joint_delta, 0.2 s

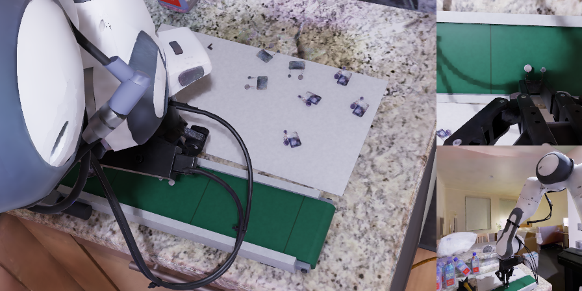R joints 4 15 1 -142 -2 157 20, 471 37 58, -1 -1 -100, 23 97 -1, 21. Camera 9 -204 863, 51 19 -84, 10 -98 -16

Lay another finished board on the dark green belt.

R502487504475514513517479
